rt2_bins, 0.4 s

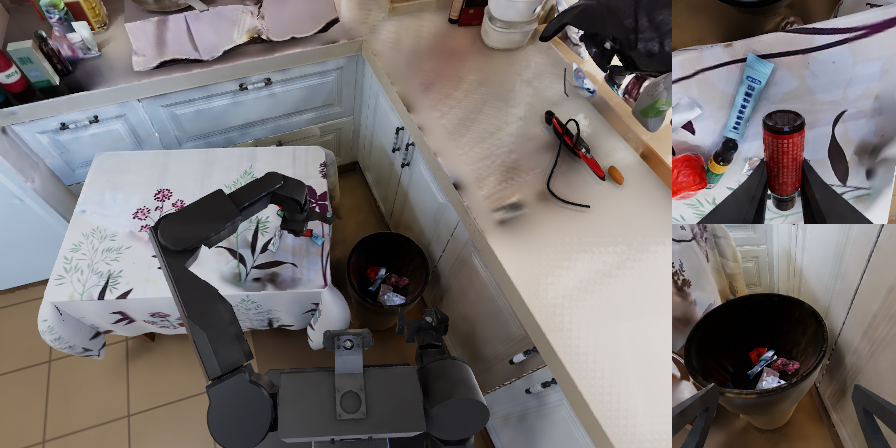R 286 -231 -77, 94 2 -34, 3 -100 1, 99. L 475 117 84, -2 1 -100, -98 20 2, 22. Camera -103 35 1054, 52 -2 -85, -3 -100 1

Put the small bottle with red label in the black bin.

0 128 128 128 128 128 128 2 129 128 128 128 127 128 211
